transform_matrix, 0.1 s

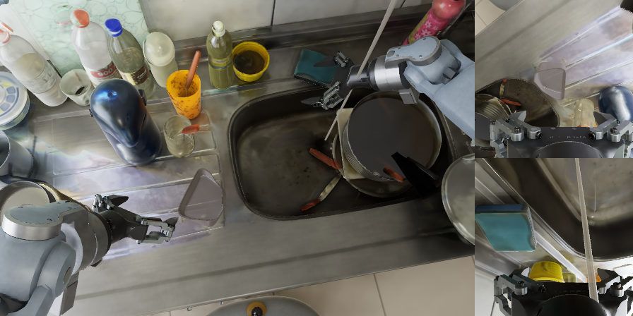R 655 -192 240, 36 66 -66, -87 49 1, 103. L 369 180 394, 35 -34 -87, 52 84 -12, 103. Camera 195 53 1112, 32 -5 -95, -16 -99 0
right matrix: -0.325 -0.874 0.361 0.655 -0.577 0.485 0.657 -0.192 -0.750 0.005 -0.662 0.240; gripper: 0.103
left matrix: -0.777 0.525 0.347 0.369 0.416 0.842 -0.343 0.180 -0.472 -0.122 -0.873 0.394; gripper: 0.103

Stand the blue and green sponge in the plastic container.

right matrix: -0.343 -0.876 0.340 0.673 -0.620 0.483 0.618 -0.227 -0.705 0.000 -0.709 0.229
